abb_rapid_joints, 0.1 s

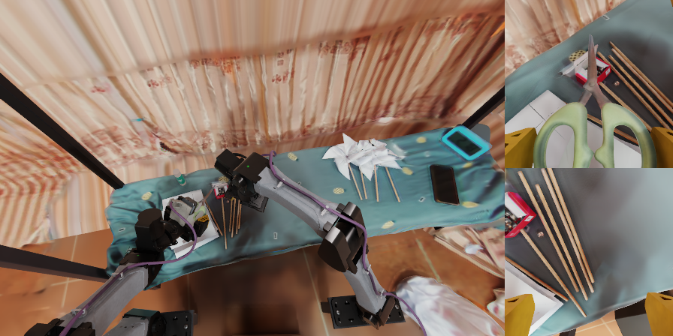R joints 45 131 124 -76 1 70, 335 24 121, 10 6 -99, -42 -90 -10, 75. L joints -9 74 22 19 22 16, 318 194 102, 70 -50 -51, -59 -80 -3, 76. Camera 46 20 835, 50 -3 -87, -8 -100 -1
T_ROB_R: MoveAbsJ [45.1,131.2,123.9,-76.1,1.3,70.2], vmax, fine, tool0;
T_ROB_R: g_MoveTo 75.3;
T_ROB_L: MoveAbsJ [-9.4,73.7,21.5,18.9,21.9,16.0], vmax, fine, tool0;
T_ROB_L: g_MoveTo 75.5;

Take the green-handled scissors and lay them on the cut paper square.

T_ROB_R: MoveAbsJ [49.8,135.1,128.5,-72.0,7.6,65.9], vmax, fine, tool0;
T_ROB_R: g_MoveTo 84.8;
T_ROB_L: MoveAbsJ [4.8,73.9,17.2,13.6,38.7,30.8], vmax, fine, tool0;
T_ROB_L: g_MoveTo 55.7;
